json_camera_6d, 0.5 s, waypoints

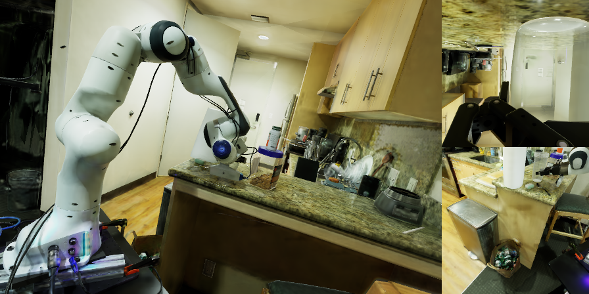R 56 58 1192, 15 13 98, -95 -25 18, 88. Camera 341, 22 -96 -19
{"arm": {"position": [0.056, 0.058, 1.192], "rotation": [-0.267, 0.959, -0.090, -0.951, -0.248, 0.183], "gripper": 0.088}}

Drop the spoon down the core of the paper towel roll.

{"arm": {"position": [0.035, 0.042, 1.123], "rotation": [-0.294, 0.949, -0.116, -0.949, -0.274, 0.156], "gripper": 0.088}}
